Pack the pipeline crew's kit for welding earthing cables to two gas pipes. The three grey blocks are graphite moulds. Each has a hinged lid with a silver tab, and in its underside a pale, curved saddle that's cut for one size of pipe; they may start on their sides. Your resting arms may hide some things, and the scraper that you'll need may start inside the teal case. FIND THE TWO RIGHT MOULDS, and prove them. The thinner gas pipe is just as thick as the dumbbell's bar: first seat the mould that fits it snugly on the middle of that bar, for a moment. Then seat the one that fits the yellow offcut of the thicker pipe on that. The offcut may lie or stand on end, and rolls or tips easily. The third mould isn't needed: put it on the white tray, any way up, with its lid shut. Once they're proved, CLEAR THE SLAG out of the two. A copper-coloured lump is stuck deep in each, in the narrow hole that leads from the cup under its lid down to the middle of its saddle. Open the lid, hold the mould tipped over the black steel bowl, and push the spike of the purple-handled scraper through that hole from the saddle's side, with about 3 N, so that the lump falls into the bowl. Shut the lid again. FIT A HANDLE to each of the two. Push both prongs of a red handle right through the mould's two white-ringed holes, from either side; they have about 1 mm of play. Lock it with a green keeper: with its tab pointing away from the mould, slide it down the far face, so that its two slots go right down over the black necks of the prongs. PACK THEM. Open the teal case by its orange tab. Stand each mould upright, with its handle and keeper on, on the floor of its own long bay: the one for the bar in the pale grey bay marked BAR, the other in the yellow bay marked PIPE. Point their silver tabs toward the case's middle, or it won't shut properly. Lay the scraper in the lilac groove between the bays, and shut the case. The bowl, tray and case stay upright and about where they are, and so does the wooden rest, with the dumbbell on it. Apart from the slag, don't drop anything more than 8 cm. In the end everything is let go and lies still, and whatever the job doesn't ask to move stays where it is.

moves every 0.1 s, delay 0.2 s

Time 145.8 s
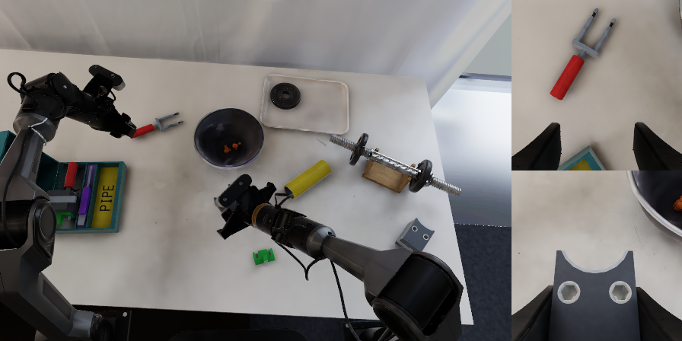C565 R497700322449573545566500575052 L432682362523591534581501442051

L492536503499535499500
L506552512499530484500
L517555523503518469500
L522550530506508461500
L517534529508501465500
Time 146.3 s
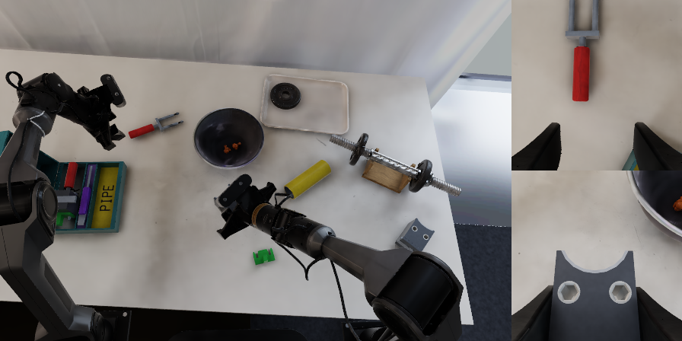C565 R497700322449573545566500575052 L426695367531591528546512412051

L512520524508499471500
L509506511505500482500
L508497502502501489500
L508493495500502493500
L508492493499503495500
